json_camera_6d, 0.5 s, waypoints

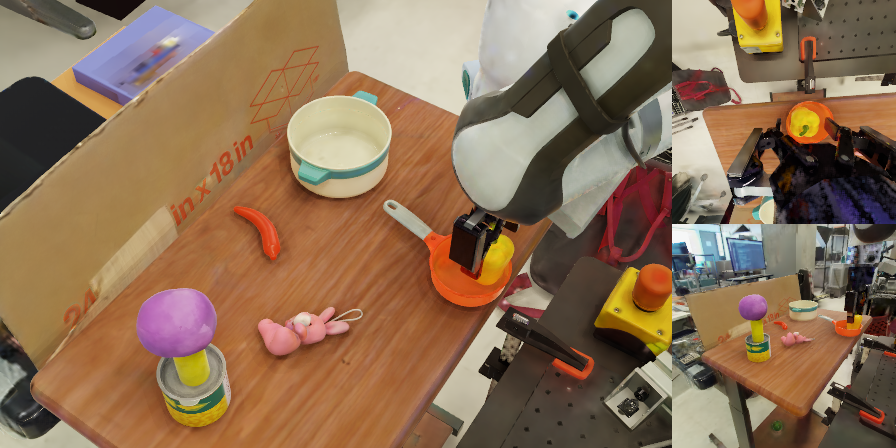R 166 26 875, 2 64 77, -61 62 -50, 76. Camera 743, 0 -63 -77
{"arm": {"position": [0.166, 0.026, 0.875], "rotation": [0.792, 0.462, -0.400, -0.611, 0.616, -0.497], "gripper": 0.076}}

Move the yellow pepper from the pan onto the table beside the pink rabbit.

{"arm": {"position": [0.165, 0.027, 0.874], "rotation": [0.795, 0.466, -0.388, -0.606, 0.616, -0.503], "gripper": 0.076}}
